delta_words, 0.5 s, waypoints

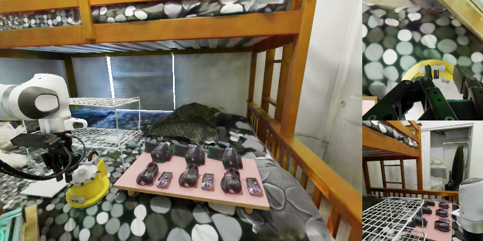R -410 365 532, -1 99 -10, -98 2 22, 34. Camera 509, -1 30 95, 100 2 0

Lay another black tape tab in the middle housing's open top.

R right 3 down 24 away 4 ccw 2 tipleft 1 close 8
